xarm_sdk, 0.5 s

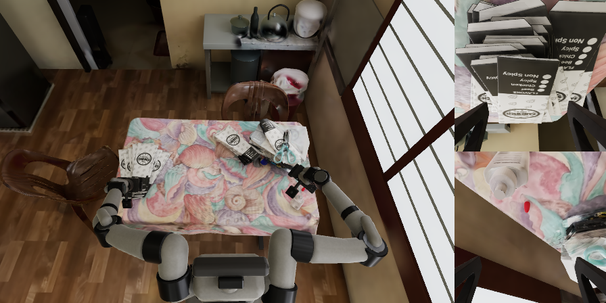R 445 -366 194, 23 -24 -94, 71 71 0, 89. L 495 460 77, 54 0 -84, 1 100 1, 73. Camera -117 24 1318, 54 -3 -84, -1 -100 2
right.set_servo_cartesian([444.7, -365.8, 193.6, -179.9, 19.4, 135.0])
right.set_gripper_position(844)
left.set_servo_cartesian([494.8, 460.5, 77.2, 179.1, 32.7, 178.8])
left.set_gripper_position(689)

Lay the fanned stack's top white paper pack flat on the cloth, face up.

right.set_gripper_position(848)
left.set_servo_cartesian([499.3, 460.1, 58.3, 179.4, 32.5, 177.9])
left.set_gripper_position(688)
